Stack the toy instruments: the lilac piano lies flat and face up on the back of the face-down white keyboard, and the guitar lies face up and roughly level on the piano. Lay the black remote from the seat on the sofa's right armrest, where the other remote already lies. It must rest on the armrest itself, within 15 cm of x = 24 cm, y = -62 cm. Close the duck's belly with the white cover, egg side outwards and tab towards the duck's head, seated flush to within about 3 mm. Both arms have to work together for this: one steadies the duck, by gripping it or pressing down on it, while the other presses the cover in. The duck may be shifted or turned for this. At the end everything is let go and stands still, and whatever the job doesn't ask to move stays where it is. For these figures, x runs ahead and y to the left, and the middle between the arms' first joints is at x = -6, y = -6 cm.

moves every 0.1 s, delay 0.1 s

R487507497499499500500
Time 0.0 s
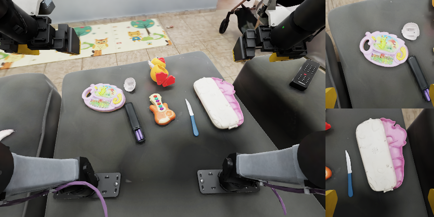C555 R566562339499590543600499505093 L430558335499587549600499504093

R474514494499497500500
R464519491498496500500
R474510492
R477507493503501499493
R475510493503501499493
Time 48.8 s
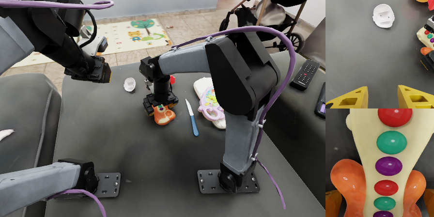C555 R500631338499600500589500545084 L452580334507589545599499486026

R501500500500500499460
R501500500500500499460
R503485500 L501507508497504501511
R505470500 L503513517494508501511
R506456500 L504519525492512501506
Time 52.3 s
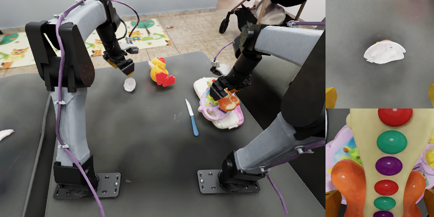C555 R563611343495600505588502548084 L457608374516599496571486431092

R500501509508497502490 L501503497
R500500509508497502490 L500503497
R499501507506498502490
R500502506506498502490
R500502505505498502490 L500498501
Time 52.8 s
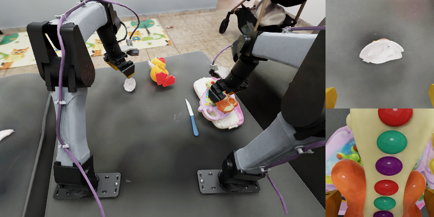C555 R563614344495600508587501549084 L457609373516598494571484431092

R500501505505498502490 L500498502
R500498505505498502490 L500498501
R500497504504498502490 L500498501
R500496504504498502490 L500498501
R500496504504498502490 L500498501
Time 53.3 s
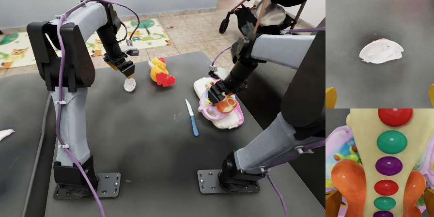C555 R563616345494599509587501549084 L457609373516598494571484431092

R500496504504498502490 L500498501
R500496503503499502490 L500498501
R500496502503500501490 L500498501
R500496501 L500498501
R500496501 L500498501
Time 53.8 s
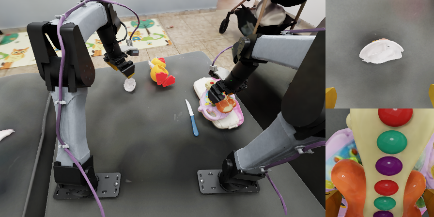C555 R563616345493599510587501550084 L457609373516598494571484431092

R500496501 L500498501
R500496501 L500498501
R500497500 L500498501
R500497500 L500498501
hold
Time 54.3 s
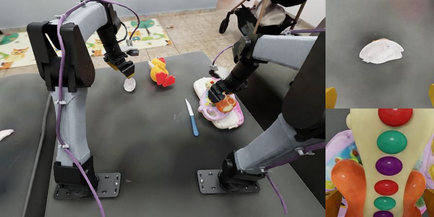C555 R563615346493599512587500550084 L457609373516598494571484431092

hold
hold
hold
R500500500500500500514
R501500500500500500510
R500500500500500500510
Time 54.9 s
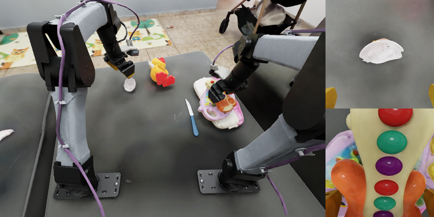C555 R563615346493599512587500550092 L457609373516598494571484431092

hold
hold
hold
R501486499 L503514500
R500473499 L505527499500502500500
R501463501 L507536498
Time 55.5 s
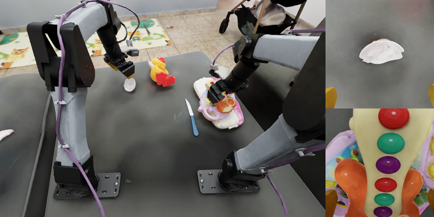C555 R563613346493599513587500550092 L457613372516598492571483432092

R501467500 L507526502502503500500
R500473495 L507520506505502500500
R499480491495500501500 L506517507505502500500
R499481492495500501500 L505517505504501500500
R500481494496500500500 L505515505504501500500
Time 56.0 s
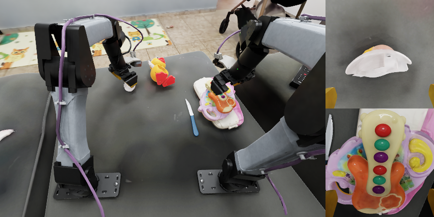C555 R563602348493599516587498550092 L459623371516598490570482431092

R500485494496500500500 L504513504504501500500
R500488494496500501500 L504511503503501500500
R500489495497500500500 L504509503
R500489496 L503508503
R500489497 L503510501
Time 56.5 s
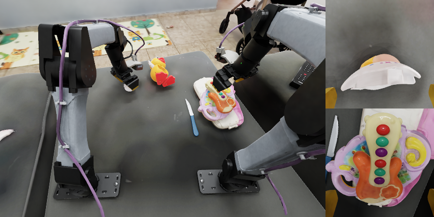C555 R563597347493599515587499550092 L460627372516598492569483430092

R500490497 L503510500
R500493497 L503507501
R500495497 L503504502
R500497497 L502503501
R500496498 L502503500
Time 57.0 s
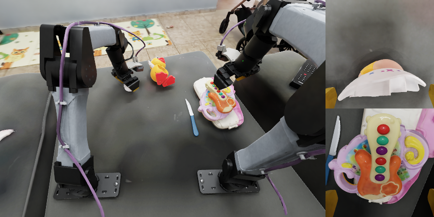C555 R563596347493599515587499550092 L460629372516598493569484429092

R500497498 L502503500
R500497498 L502503499
R500498499 L501502499
hold
hold
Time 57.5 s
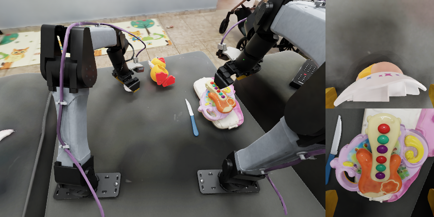C555 R563594346493599514587499550092 L461630371516598493569484429092

R500503499
R500503500
R500502501
R500502501
R500502501
R501502501
hold
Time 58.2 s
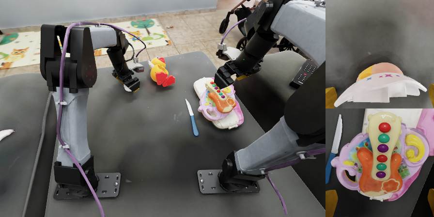C555 R563594346493599513587500550092 L461629372516599493569484429092

hold
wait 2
L500501500500500500495
L500501500500500500495
L500500500500500500492
L500500500500500500492
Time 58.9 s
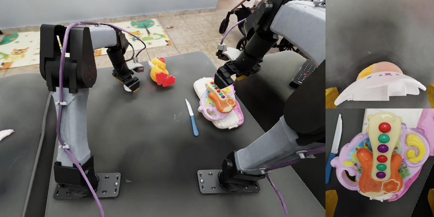C555 R563595346493599513587500550092 L461629372516599493569484429086

L500500501500500500492
L500500501500500500492
L500500501500500500492
L500500501500500500492
L500500501500500500492
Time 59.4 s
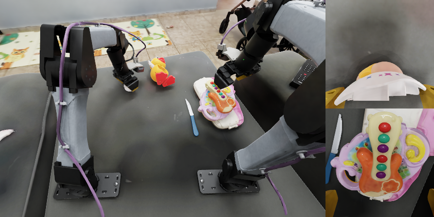C555 R563595346493599513587500550092 L461629372516599493569484429070

L500500501500500500492
L500500501500500500492
L500500501500500500495
L500500501500500500506
R488499499496501504500 L500485499
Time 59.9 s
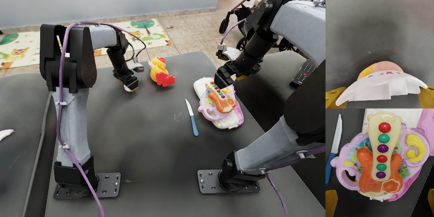C555 R563595346493599513587500550092 L461629372516599493569484429069

R475498498492503508500 L500470497
R465497496489504511500 L500457495
R453497492485506515500 L501456487502500496500
R447496489483507518500 L502461479505500491500
R454497488484507516500 L502473476504500490500
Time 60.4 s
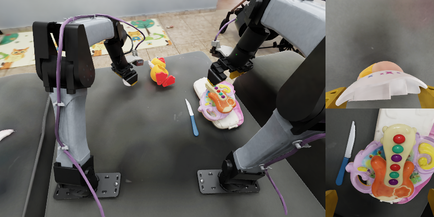C555 R553593348485599504587512547092 L461617371517599499569487428069

R452496486485508518500 L504483478505500487500
R450495485485508519500 L504489485508500484500
R450494486486508519500 L503492487509500484500
R447493488486508520500 L504487488512501483500
R446492488486508521500 L507483490515502482500
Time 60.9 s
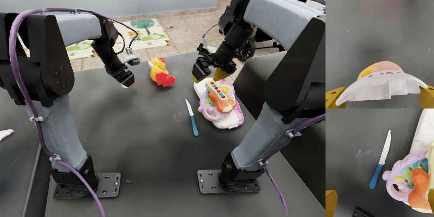C555 R537593346468594492586532539092 L462612360530595504568482429069

R451492489487507520500 L507485492515502483500
R449491489485506521496 L507484491515502482500
R447491489484506522500 L507484490516502480500
R453491490485506520500 L507486491514502482500
R452490489483506520500 L508483490515502482500
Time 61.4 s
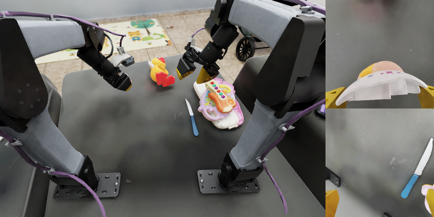C555 R521592345450585483579553530089 L462606352546587517566480427069

R449488490482506520500 L509480489517503481500
R456489491483505518500 L508484490515503483500
R453489490481505518500 L507481489516503482500
R452487490479506518500 L508479489517503480500
R459487491481505516500 L507484490515503483500
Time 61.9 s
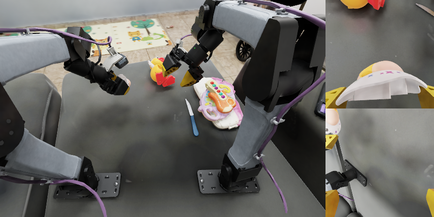C555 R506590344436572473570569516089 L464601345559575530563480425069

R456487490478506515500 L507480488516503482500
R454486491476507515500 L508478486518503480500
R462487491479506513500 L506482488515503483500
R460487491478506513500 L507479488515503483500
R461486493479506512500 L507479490516503483500
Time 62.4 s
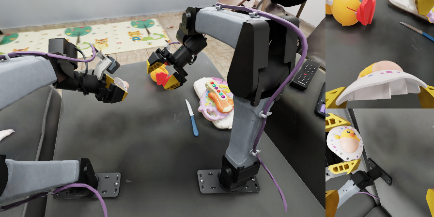C555 R493589342427557463562578498089 L465595339570559540560481422069

R461486495480506512500 L506482487514503483500
R463487496483505513495 L505485492511503487500
R469488497485505512495 L504487499508503490500
R473488499488505512500 L503492502505502493500
R477490499489504511500 L502496502504502494500
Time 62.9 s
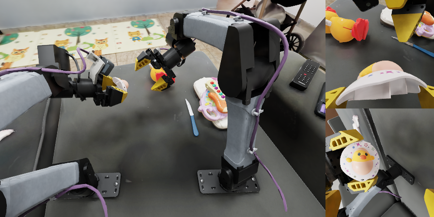C555 R482587341421545459555582483085 L467591335576547544557482420069

R479492497490503510500 L501497501503502495500
R482495496490503509500 L501498501503502495500
R483497495490502508500 L501498501502501496500
R484496494490502508500 L501500501
R484494494491501509500
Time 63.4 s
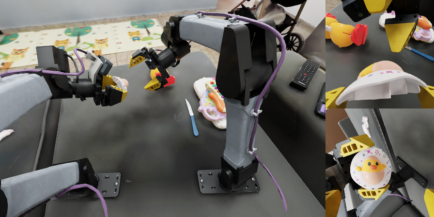C555 R477586342417538460550583477085 L467590335579542545556482419069

R487495494492501508500
R491494494494500507500
R493494494495500506500 L499502500
R494494493495500505500 L499503500
R495494493495499505500 L499502499
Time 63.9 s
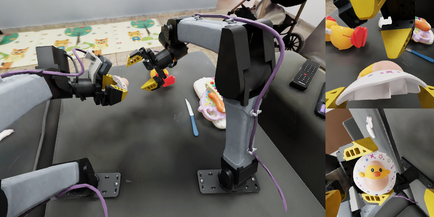C555 R475586342416536460548584474085 L467590336579541545555483419069

R495494492495499505500 L500502499
R496494493496499505500
R497496494496499504500
R499496497
R500496500
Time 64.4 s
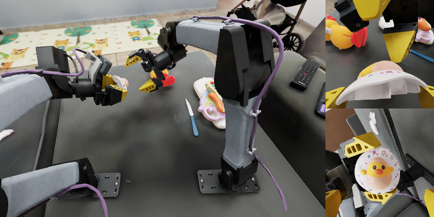C555 R474585340415530458544585470085 L467590336579541545556482419069

hold
hold
hold
hold
R492502496499499498500
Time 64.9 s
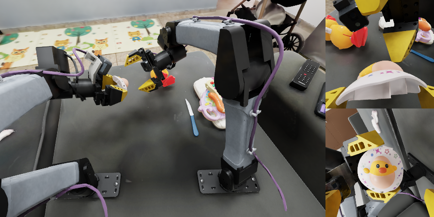C555 R474584340414529458544585470085 L467590336579541545556482419069

R485503493498499498500
R480504491497498497500
R484504494498499498500
R488505497
R490506500
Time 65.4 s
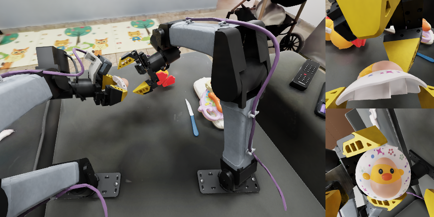C555 R468585336416529454546583469085 L467590336579541545556482419069

R490506499
R489503497
R490500497
R491498498504501500500
R491495498504501501500
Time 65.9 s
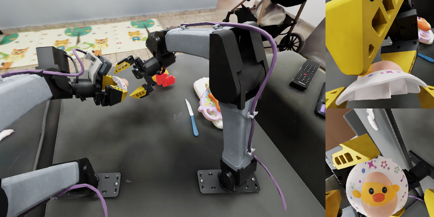C555 R465589335417529453548581465085 L467590335579542545556482419069

R493493499505501501500
R496493500505501501500
R498492501505501501500
R500492501505501501500
R500492500505501501500
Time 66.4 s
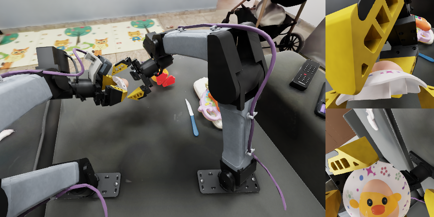C555 R463589334417529453548581465085 L467591335579542545556482419069

R500492500505501501500
R500492501504501500500
R499496501503501500500
hold
R499503501
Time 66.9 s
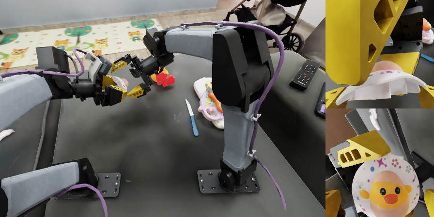C555 R463586334416529454546583468085 L467591335579542545556482419069

R500503500
R501502500
hold
hold
hold
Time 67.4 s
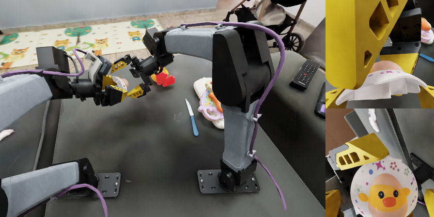C555 R463587335416530455547582468085 L467591335579542545556482419069

hold
R500500500500500500495
R500500500500500500495
R500500500500500500492
R500500500500500500492
R500500500500500500492
R500500500500500500492
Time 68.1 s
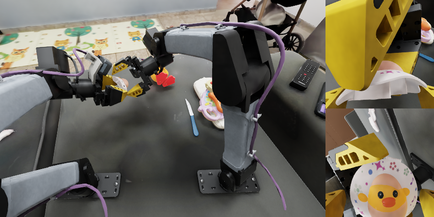C555 R463587335416530455547582468072 L467591335579542545556482419069

R500500500500500500492
R500500500500500500492
R500499500500500500492
R500499500500500500495
R500499500500500500495
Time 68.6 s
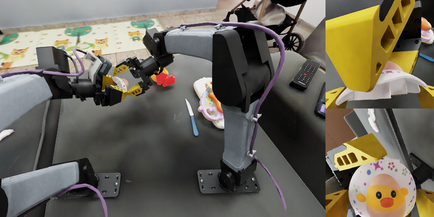C555 R463587334416530455547582468065 L467591335579542545556482419069

R500499500500500500506
hold
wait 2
L500500500500500500519
L500500500500500500519
L500500500500500500512
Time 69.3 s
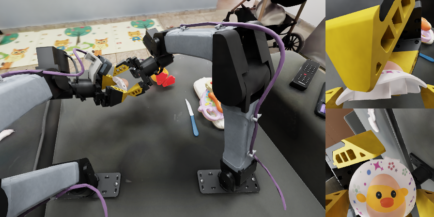C555 R463587334416530455547582468066 L467591335579542545556482419087

hold
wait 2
R511496509502500500500 L487493495
R523493517503500500500 L475487489
R531492524504500499500 L466480486
R537503532506501496500 L479480494499500499496
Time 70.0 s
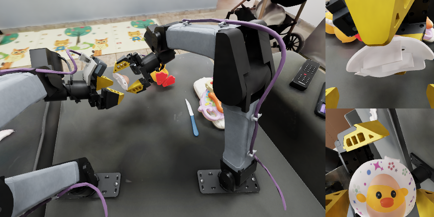C555 R467580338415531457544586475066 L459589334576544548560482422088

R537518532506500492500 L495488500494499496500
R533526527506499490500 L505495504490497495500
R532524527508499490500 L508497515488494495494
R533522529510499491500 L509499525486491495495
R531521528509500492500 L507500530488490497500
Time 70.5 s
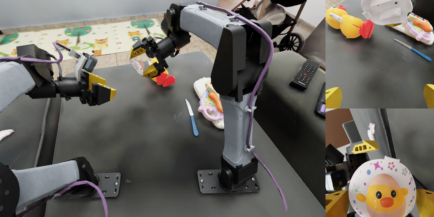C555 R479579352416543466548587490066 L459588334576546545562469428079

R532523531511500493500 L506501538488487497494
R532525532512500493500 L506501543488485498495
R526524527510500494500 L504498540491486499500
R527525529510500493500 L504496543491485499495
R529526531512500492500 L505495546491484499495
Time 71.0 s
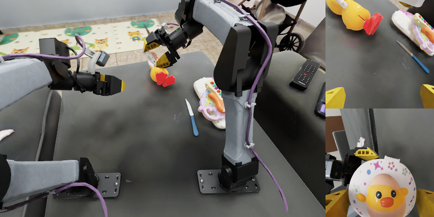C555 R489580363418552478552585508066 L463593343572553545569453445072

R524525529510500493500 L505494542494487499500
R528528531511501492500 L505496543493486499494
R529532534512502492500 L506496544492485498495
R525532533511501492500 L506494542494487499500
R526537536510501492500 L506495541494487499495
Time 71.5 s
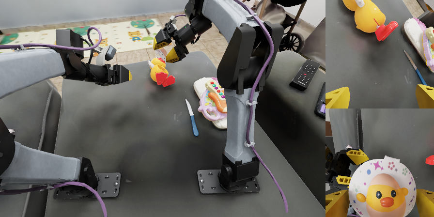C555 R498582372422561490558578522066 L467596353568559544573442465065

R526543538508501491500 L506495541494487499495
R527547539508501491500 L507496542494487498500
R527553537509501491500 L508497542493487498494
R526556534510501491500 L508497542493487498495
R524560532511500491500 L509497542493487499500
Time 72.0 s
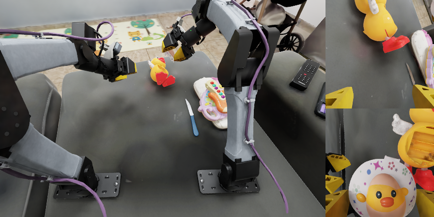C555 R507592383427568500565569531066 L471598363563564543575436484055

R518550525508500493500 L506496532496490499500
R512534520506500495500 L508499534493488499495
R508524515504500497500 L510503539489486498495
R507522510 L510502535491488499500
R506522508 L509505532490488499494
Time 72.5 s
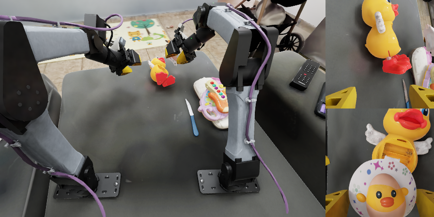C555 R509599387431572506568563536066 L475599375560567544574433501051

R506522506 L508506527488488499495
R506521505 L508505531489488499500
R505519503497501499500 L507504523492491500500
R503513501 L505505518493492500495
R500505500 L505505517493493500495
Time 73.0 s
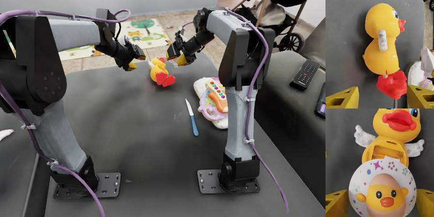C555 R511605389432573505570563535066 L477600382557571541571432518044

L505504519494493500500
R499498500 L506505518495494500500
R499498499 L506505515495495501500
R499498499 L506505516496495501500
R499498499 L505504516496495501500
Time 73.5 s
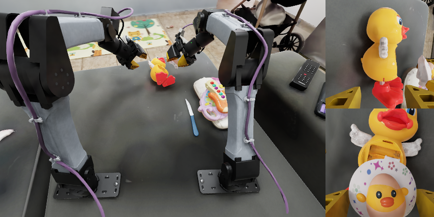C555 R511605389432573505570563535066 L478601386556573540568433528041

R499498499 L505505515496496501500
R499498499 L503504512497497501500
R499498499 L503504510
R499498499 L502504508
R499498499 L502503508
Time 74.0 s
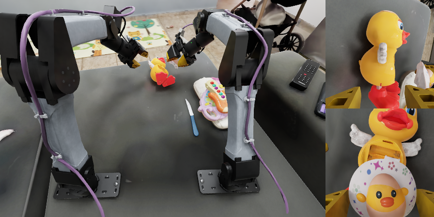C555 R511605389432573505570563535066 L479602388555574538567433532041

R499498499 L502503509
R499498499 L502503509
R499498499 L502503507
R499498499 L502502504
L501500503
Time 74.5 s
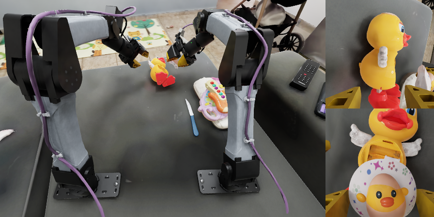C555 R511605389432573505570563535066 L480603389554575538568434533041

L500498503
L500498502
hold
hold
hold
